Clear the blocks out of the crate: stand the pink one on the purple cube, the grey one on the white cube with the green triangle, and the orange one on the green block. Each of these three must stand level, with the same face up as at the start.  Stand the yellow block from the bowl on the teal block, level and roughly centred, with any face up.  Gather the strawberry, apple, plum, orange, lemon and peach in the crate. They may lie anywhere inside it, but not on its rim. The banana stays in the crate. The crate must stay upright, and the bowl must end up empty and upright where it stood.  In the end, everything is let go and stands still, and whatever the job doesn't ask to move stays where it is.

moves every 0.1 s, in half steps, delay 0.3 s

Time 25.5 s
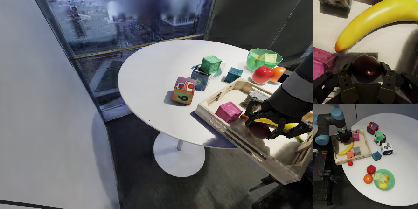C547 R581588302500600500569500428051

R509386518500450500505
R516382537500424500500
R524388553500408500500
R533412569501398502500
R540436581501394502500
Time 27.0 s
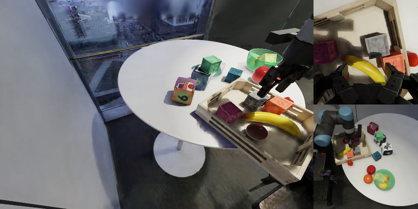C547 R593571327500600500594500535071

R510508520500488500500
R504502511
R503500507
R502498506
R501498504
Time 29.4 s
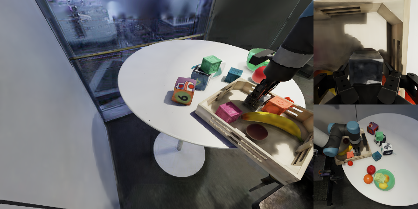C547 R597589336500600499585500553061

R498470501500500500460
R496450506500500500460
R487410527500500500460
R477378547500500500460
R463366583500502500490
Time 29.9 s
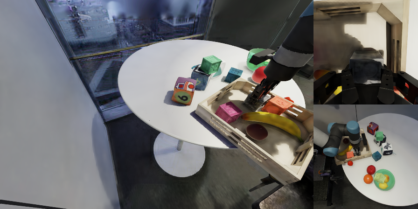C547 R597588336500600499585500552043

R448362612
R438376639501504502490
R428392658501506502490
R422414671501506502490
R416430680500506500490
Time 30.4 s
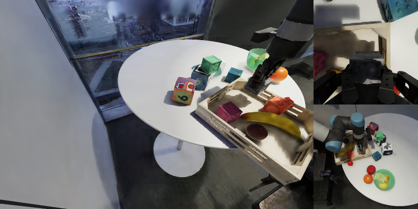C547 R594572345500600499586500552043

R414452685
R411470688500506500490
R420494667
R430514647
R448528605
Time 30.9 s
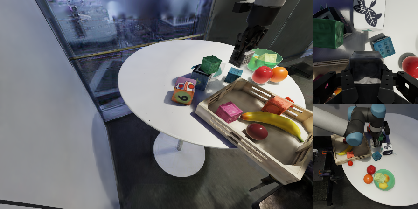C547 R583559371500600499587500549043

R463538572
R475532542
R484522521
R488512509
R491506504
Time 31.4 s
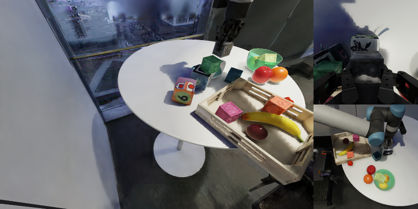C547 R574561391500600499588500547043

R492502501
R494500500
R494500500
R496498500
hold
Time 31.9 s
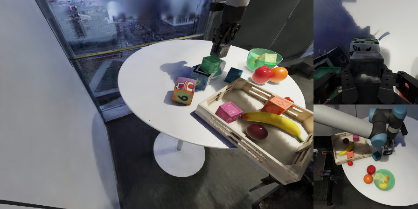C547 R573563393500600499588500547043

hold
hold
hold
hold
R502516499
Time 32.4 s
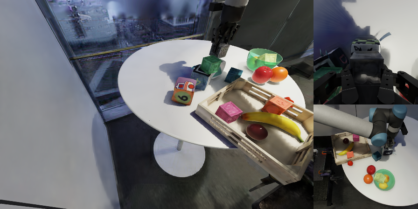C547 R572563393500600499588500548043

R500532500500502500490
R500538500
R502542499
R501534497
R501526497
R501518497500500500534
R501510497500500500534
R501506497500500500534
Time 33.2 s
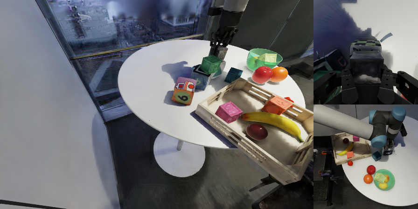C547 R572567393500600500588500547043

R501502497499500498534
R501474497499502498531
R501448497499502498515
R517412472500522500500
R535382446500540500500
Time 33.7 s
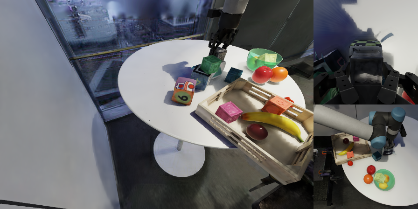C547 R572569393500600500588500547068

R559398403500566500500
R582424368500586500500
R594464349500602500500
R600494340500610500500
R600520340502616499500
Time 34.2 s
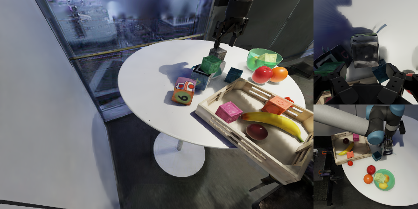C547 R575558387500600499594500534076

R598534343502618499500
R597548343502618499500
R597554345502618499500
R600566340502618499500
R602574335500616500500
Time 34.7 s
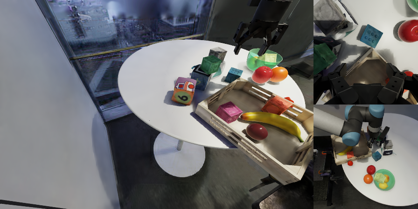C547 R589557364500600499598500478076

R595574346500602500500
R588570360500586500500
R569558390500564500500
R553546415502546499500
R535530446502528499500
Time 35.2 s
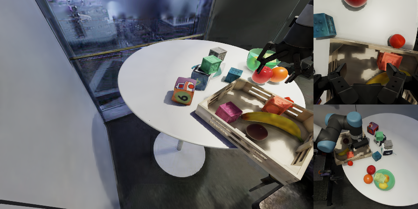C547 R603567340500600499569500427076

R522518468502516499500
R513508484500508500500
R508502493
R506500498
hold
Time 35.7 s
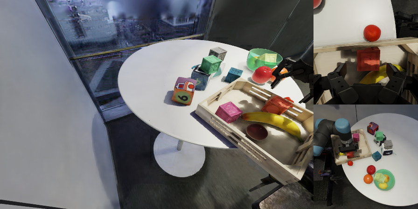C547 R611574328500600500550500414076

hold
hold
hold
hold
hold
